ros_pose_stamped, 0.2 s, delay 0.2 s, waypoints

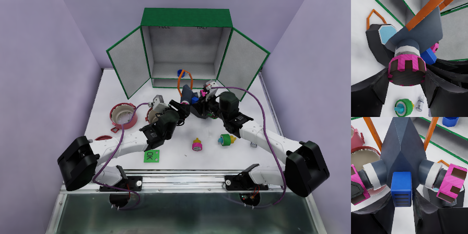R 343 -64 190, 71 65 -28, 65 -76 -11, 24. L 305 -2 202, 92 -28 -26, 6 -56 83, 52. Camera -107 37 850, 49 0 -87, -1 -100 0
right_pose: {position: {x: 0.3425, y: -0.0638, z: 0.1900}, orientation: {x: -0.762, y: -0.247, z: -0.546, w: 0.247}}
right_gripper: {position: 0.0240}
left_pose: {position: {x: 0.3047, y: -0.0021, z: 0.2019}, orientation: {x: 0.740, y: 0.285, z: 0.479, w: 0.375}}
left_gripper: {position: 0.0518}

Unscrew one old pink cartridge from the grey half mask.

right_pose: {position: {x: 0.3421, y: -0.0631, z: 0.1891}, orientation: {x: -0.758, y: -0.250, z: -0.550, w: 0.247}}
right_gripper: {position: 0.0000}
left_pose: {position: {x: 0.3017, y: -0.0036, z: 0.2024}, orientation: {x: 0.691, y: 0.385, z: 0.413, w: 0.450}}
left_gripper: {position: 0.0111}
